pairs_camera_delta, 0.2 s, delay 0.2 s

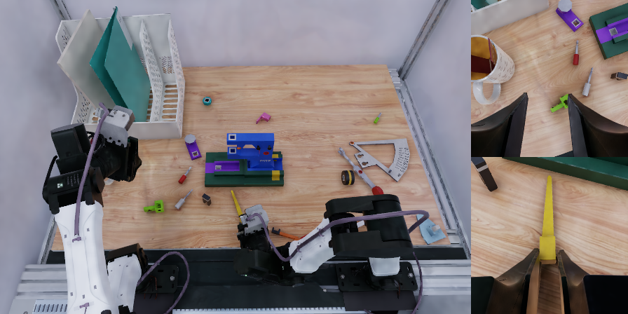R 26 188 945, -33 -61 73, 94 -31 17, 16. L -250 3 806, 25 -36 90, 94 29 -15, 37. Camera 920, -1 -53 -85

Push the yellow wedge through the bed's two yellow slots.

R: position x=+5 y=-21 z=-31 rotation rx=-0.1 ry=+0.9 rz=+1.1 grip=-16 | L: position x=+0 y=+0 z=+0 grip=-1
